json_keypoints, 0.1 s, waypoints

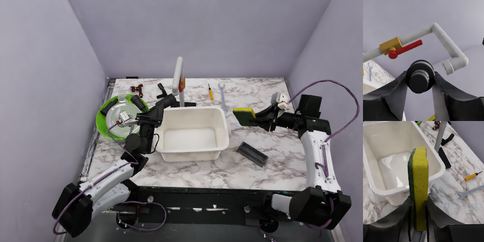R 292 -192 300, 31 93 -18, 95 -29 11, 13. L 306 184 323, 95 -3 30, -30 -27 91, 36. Camera -162 30 974, 53 8 -85, 10 -99 -3
{"right": {"points": [255.3, -304.0, 321.7, 276.8, -187.1, 298.2, 308.2, -196.8, 301.8]}, "left": {"points": [191.7, 187.3, 286.4, 297.5, 176.3, 348.7, 314.4, 191.5, 297.2]}}

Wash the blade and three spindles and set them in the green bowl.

{"right": {"points": [257.1, -304.9, 321.9, 283.8, -189.6, 299.6, 302.8, -195.3, 301.6]}, "left": {"points": [184.4, 194.5, 278.5, 297.0, 183.3, 319.7, 302.5, 189.1, 301.4]}}
